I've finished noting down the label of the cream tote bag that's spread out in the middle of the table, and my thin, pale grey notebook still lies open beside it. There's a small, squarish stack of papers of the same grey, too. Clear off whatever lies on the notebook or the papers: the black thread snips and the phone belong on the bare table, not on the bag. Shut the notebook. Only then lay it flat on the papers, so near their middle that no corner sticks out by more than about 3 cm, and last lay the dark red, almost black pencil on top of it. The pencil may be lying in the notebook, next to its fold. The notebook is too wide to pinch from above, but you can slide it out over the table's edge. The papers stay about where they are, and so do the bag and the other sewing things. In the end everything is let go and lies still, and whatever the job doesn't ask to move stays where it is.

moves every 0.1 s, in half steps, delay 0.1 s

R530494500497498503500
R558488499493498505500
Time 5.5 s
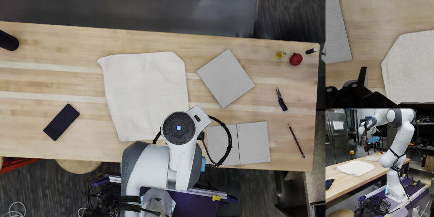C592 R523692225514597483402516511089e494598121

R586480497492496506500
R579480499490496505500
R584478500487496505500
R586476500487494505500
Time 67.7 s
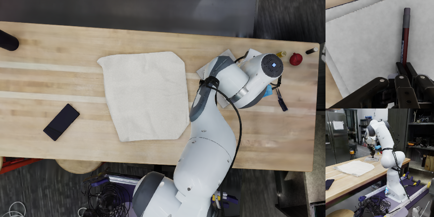C592 R578729280499600501405499468007e511620190

R506500500
R504500501
hold
hold
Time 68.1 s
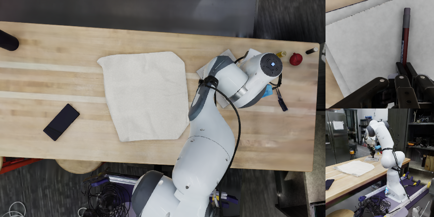C592 R578729280500600500405500468007e510620191

hold
R500498500499500501529
R499498499500500503529
R499496499500500503528
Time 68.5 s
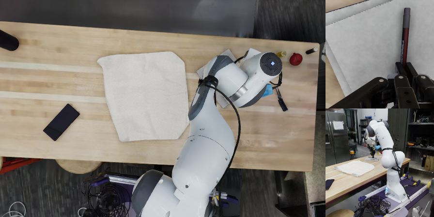C592 R579729280501600500405501468012e510621191

R499498499500500503519
R498456496500500503511
R498416496
R499380486500500503518
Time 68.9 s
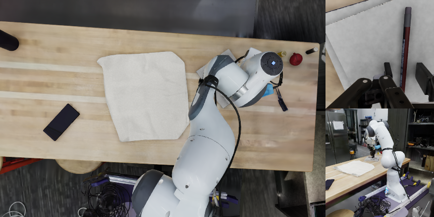C592 R580727281501600500405501468036e510620191

R497358476500500503518
R494352465500500503534
R492354458500500503525
R491360457499500504534
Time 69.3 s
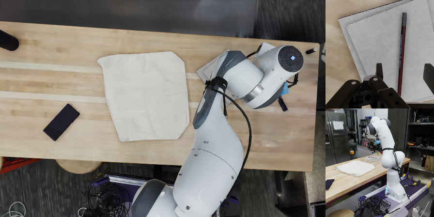C592 R582708279502600500405502468059e510616185

R491364457499500504525
R489406468500500503516
R486446479500500503507
R484480488
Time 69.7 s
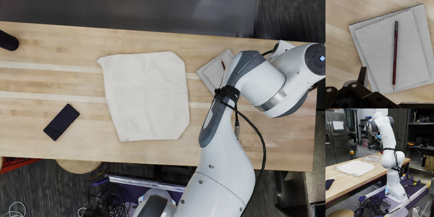C592 R583690275502600500405502469089e511611179

R484498491
R485502492
R487500494
R488500495
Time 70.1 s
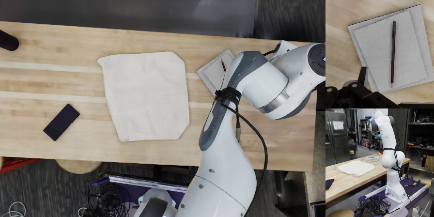C592 R582689274501600500405501469089e510610177

R491500495
R494500495
R497498494
R497498494
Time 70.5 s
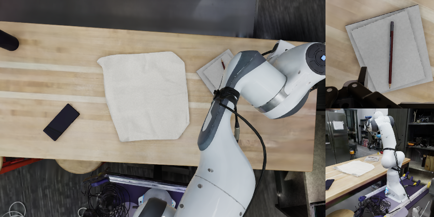C592 R581689274501600499405500468089e510610177

R498496496
R497496497
hold
hold
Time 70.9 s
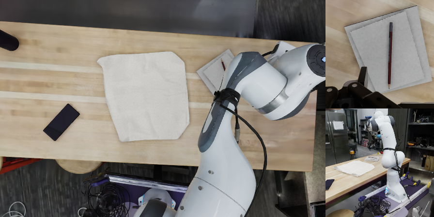C592 R581689273500600499405500468089e510610177

hold
hold
hold
hold
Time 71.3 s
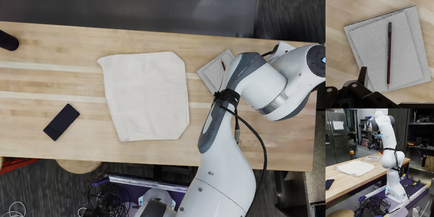C592 R581688273500600499405500468089e510609176

hold
hold
hold
hold
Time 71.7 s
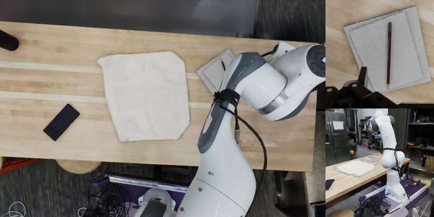C592 R581688273500600499405500468089e510609176

hold
hold
hold
hold
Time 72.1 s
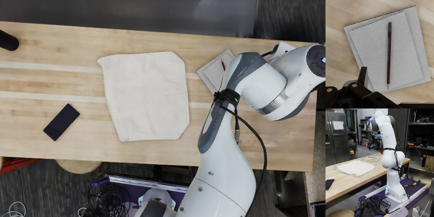C592 R581688273500600499405500468089e510609176

hold
hold
hold
hold
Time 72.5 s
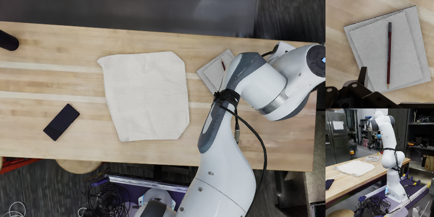C592 R581688273500600499405500468089e510609176

done
